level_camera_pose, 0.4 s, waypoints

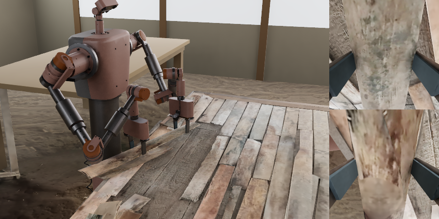R -123 787 1617, 7 100 5, 73 -2 -68, 71. L 87 781 1842, 3 99 -10, -72 9 69, 72. Camera 864, 0 34 94, 100 0 0
R469697654507600505573498432071 L522695711503599490428509569072

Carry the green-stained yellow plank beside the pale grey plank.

R503674665506600507585498448030 L543672731505599491416509553031
